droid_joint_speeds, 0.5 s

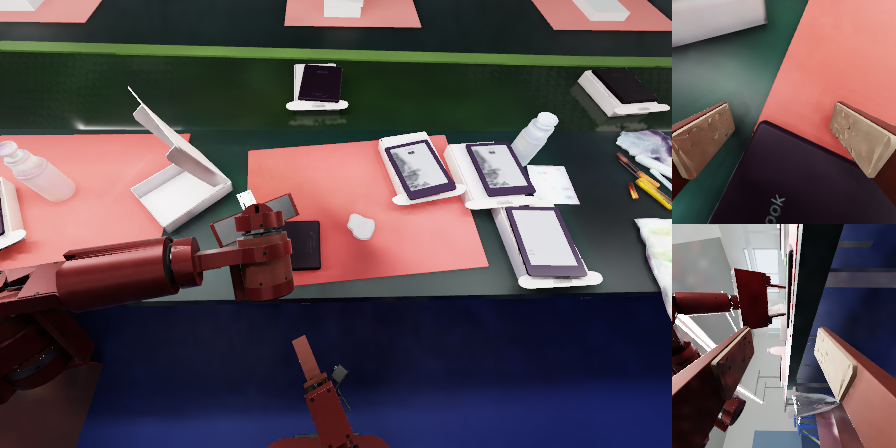R joints 134 -95 -153 -67 70 -41 27, 468 39 15, 91 41 0, 0 0 -100, 48. L joints -18 96 2 -69 -35 92 -105, 726 149 21, 51 26 -82, 44 -90 0, 74. Base. Head 0 60. Camera 402 -2 560, 50 -4 -87, -3 -100 3

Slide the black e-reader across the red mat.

[0.00, 0.00, 0.00, 0.00, 0.00, 0.00, 0.00, 0.38, -0.02, -0.01, 0.06, -0.01, -0.03, -0.04, -0.05, 0.00, 0.000, 0.000, 0.002, 0.00, 0.00]
